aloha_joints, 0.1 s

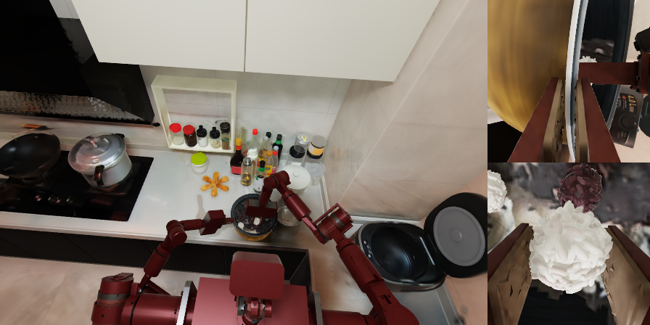R joints -18 106 41 -29 52 97 35, 467 -26 103, -14 11 -98, 3 -99 -12, 30. L joints 64 88 -62 -102 -47 66 -62, 441 100 136, 38 -82 -42, 18 -38 91, 4. Camera -95 33 1224, 64 2 -77, 7 -100 3
[1.108, 1.545, -1.086, -1.781, -0.819, 1.152, -1.084, 0.06, -0.311, 1.851, 0.712, -0.511, 0.907, 1.688, 0.618, 0.41]

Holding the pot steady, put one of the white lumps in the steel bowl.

[1.108, 1.545, -1.086, -1.781, -0.819, 1.152, -1.084, 0.00, -0.297, 1.829, 0.715, -0.525, 0.918, 1.703, 0.603, 0.36]
